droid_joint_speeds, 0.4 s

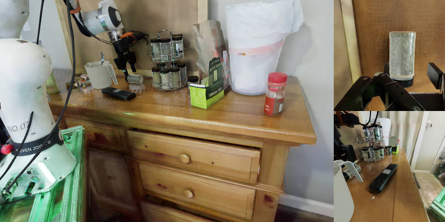R joints 46 20 12 -115 -19 133 -61, 348 487 58, 13 -10 -99, -73 -68 -3, 60. Camera 222 -590 354, 24 86 -45, 94 -32 -10

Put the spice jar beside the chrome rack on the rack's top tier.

[0.00, 0.05, -0.02, -0.02, -0.03, 0.07, 0.01, 0.32]
